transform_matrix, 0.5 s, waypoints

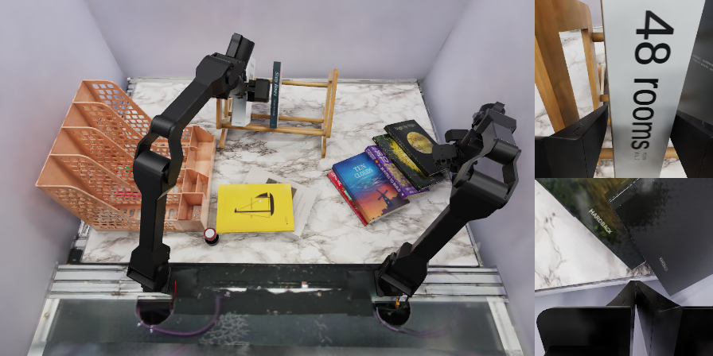R 325 -542 66, 8 -16 -98, 99 -10 9, 0. L 506 104 190, 59 -6 -81, -11 -99 0, 47. Camera -169 17 853, 50 0 -87, 1 -100 1
right matrix: 0.111 0.991 0.078 0.325 0.982 -0.097 -0.160 -0.542 -0.151 0.094 -0.984 0.066; gripper: 0.000
left matrix: 0.802 -0.106 0.588 0.506 -0.085 -0.994 -0.063 0.104 0.592 0.000 -0.806 0.190; gripper: 0.047

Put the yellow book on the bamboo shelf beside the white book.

right matrix: 0.111 0.991 0.078 0.325 0.982 -0.098 -0.160 -0.542 -0.151 0.094 -0.984 0.066
left matrix: 0.803 -0.106 0.586 0.478 -0.085 -0.994 -0.063 0.107 0.589 0.001 -0.808 0.207; gripper: 0.049
